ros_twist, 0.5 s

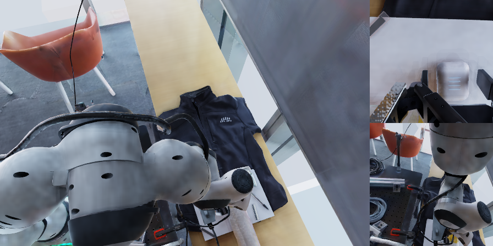R 505 -50 39, -16 2 -99, -9 100 3, 66. Camera 370 -139 1020, 11 41 -90, 96 -26 0

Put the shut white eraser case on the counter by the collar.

twist: {linear: {x: 0.000, y: 0.000, z: -0.004}, angular: {x: 0.00, y: 0.00, z: 0.00}}
gripper: {position: 0.066}
